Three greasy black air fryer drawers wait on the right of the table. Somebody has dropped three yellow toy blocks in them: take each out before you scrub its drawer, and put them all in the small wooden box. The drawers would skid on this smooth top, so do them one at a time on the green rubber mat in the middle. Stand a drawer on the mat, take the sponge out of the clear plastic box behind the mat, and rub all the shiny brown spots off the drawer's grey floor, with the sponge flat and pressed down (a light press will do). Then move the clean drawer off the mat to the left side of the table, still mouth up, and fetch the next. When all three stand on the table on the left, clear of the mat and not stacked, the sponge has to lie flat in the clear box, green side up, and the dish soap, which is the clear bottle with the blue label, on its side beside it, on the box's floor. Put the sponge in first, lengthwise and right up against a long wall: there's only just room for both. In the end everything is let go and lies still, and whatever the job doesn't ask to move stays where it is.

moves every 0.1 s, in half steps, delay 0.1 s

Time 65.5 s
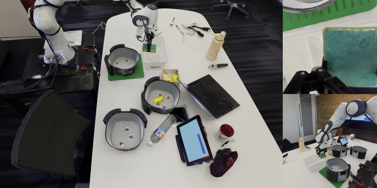C557 R515745521497600499513501599071e425606509

R412456474502488493490
R430458481503488490490
R427456478503488490490
R424454477503488490490
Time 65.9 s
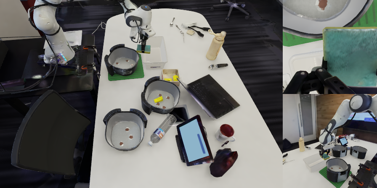C557 R504745518496600499510502599071e421599508

R416456474503488490490
R433456479503490490490
R432456477504490489490
R428456475504488489490
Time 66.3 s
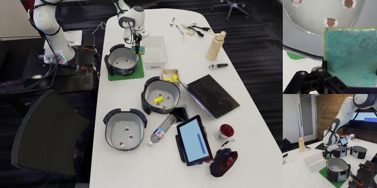C557 R491744514496600498507502600071e416593506

R420456471504488489490
R436456476505490491490
R436456476505490491490
R443456478504490489490
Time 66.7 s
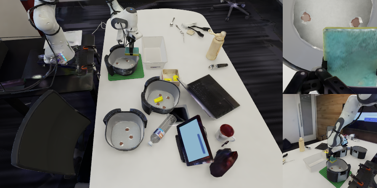C557 R481744511496600498504502600071e412589505

R445458482504490489490
R451460485504490489490
R460460488504490489490
R473460491504492489490
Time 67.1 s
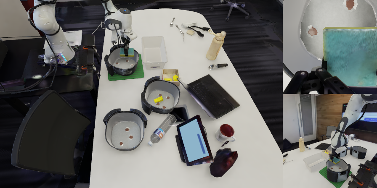C557 R471744507496600498501502600071e408585503

R481462492504492489490
R488462494504494489490
R492464496504494489490
R495464496504494489490
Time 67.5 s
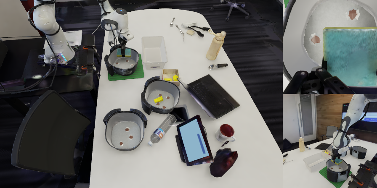C557 R466743506495600498500502600071e406583502

R496464495504494489490
R496466495504494489490
R503466498504494489490
R509466498504494489490
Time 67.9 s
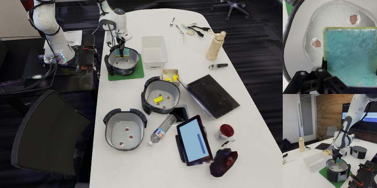C557 R463743505495600498499502600071e405582501

R514466502504494489490
R516466501504496489490
R517466502504496489490
R516466501504496489490
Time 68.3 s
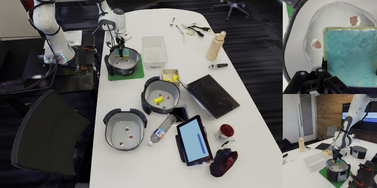C557 R463743505496600498498501600071e404582501

R513470500503496490490
R506478501502498493490
R501488502
hold
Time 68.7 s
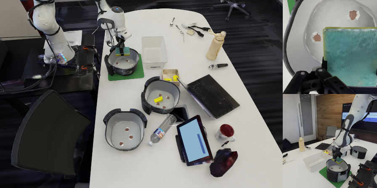C557 R464739505500600500497500600071e402580499

R500504500
R501506502
R503506500
R503506500
R503506500
R503506500
R503506500
R503506500
R503506500
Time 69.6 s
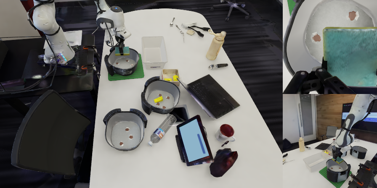C557 R464738505500600500496500600071e401579499

R506504501
R506502501
R506500501
R504500502
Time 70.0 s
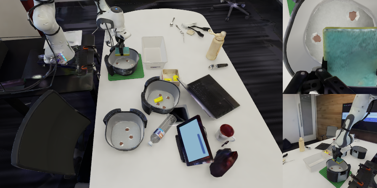C557 R464739505500600500497500600071e401579499

hold
hold
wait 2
R500528500
R501558502
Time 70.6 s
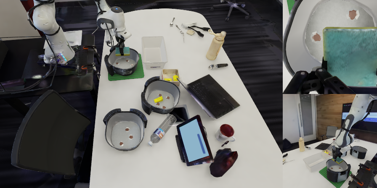C557 R464739505501600500497500600071e403581500

R503586500
R504580499
R508588497
R512590496
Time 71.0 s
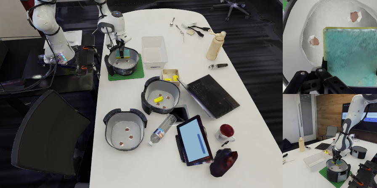C557 R464748506500600500497500600071e409586501

R514596495
R512578496
R512582496
R513586497498500501490
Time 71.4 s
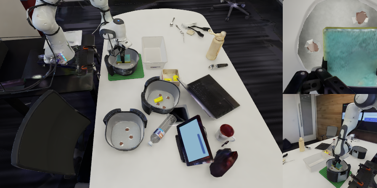C557 R464762505500600500497500600071e420596502

R513594497
R512576499
R510566500
R507552500
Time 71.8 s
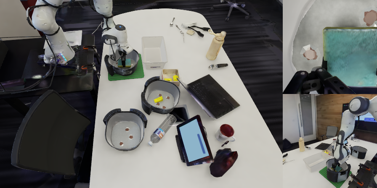C557 R465772505499600499496501600071e426604502

R507532500
R507518500
R501518502
R497528502
